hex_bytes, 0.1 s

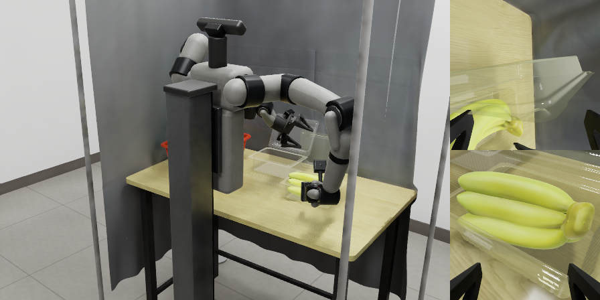R 321 750 1631, 4 38 93, 100 0 -5, 70. L 303 621 1835, 88 46 -14, 39 -85 -34, 89. Base. Camera 823, 0 34 94, 100 0 0

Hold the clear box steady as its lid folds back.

80080080080080080037A7F57E18138157D281D001800800800
